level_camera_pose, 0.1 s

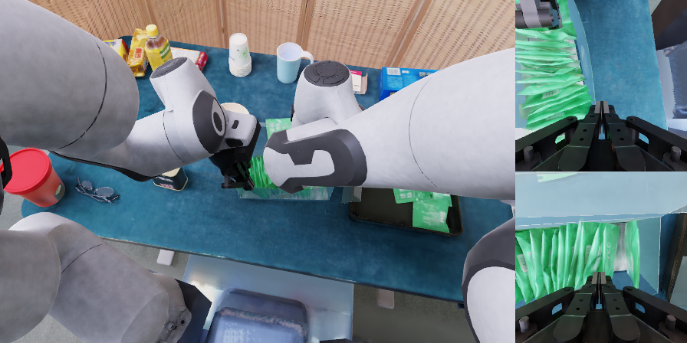R 113 702 369, 3 100 0, 100 -3 -8, 1. L -25 693 338, 37 91 -21, -24 -12 -96, 2. Camera 810, 0 88 47, 100 0 0
R528675342503600500600497492001 L494673334537591479476488404002

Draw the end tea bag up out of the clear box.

R531672343504600499599496491000 L493675335536591479474488404000
